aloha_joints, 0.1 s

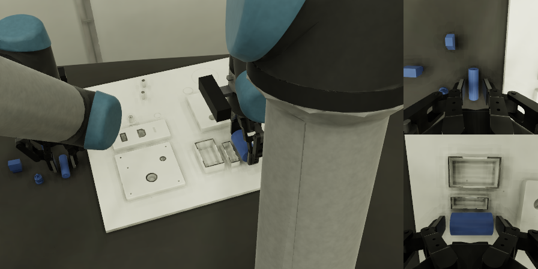R joints -188 -75 127 -141 -90 -108, 466 -183 28, 0 0 -100, 99 17 0, 74. L joints -206 -72 123 -140 -90 -34, 490 164 26, 0 0 -100, 15 -99 0, 27. Camera -126 4 716, 67 -12 -73, -17 -98 0
[-3.588, -1.264, 2.141, -2.446, -1.569, -0.599, 0.32, -3.283, -1.313, 2.209, -2.460, -1.568, -1.885, 0.87]

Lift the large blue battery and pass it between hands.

[-3.588, -1.264, 2.141, -2.446, -1.569, -0.599, 0.34, -3.283, -1.313, 2.209, -2.462, -1.568, -1.885, 0.83]
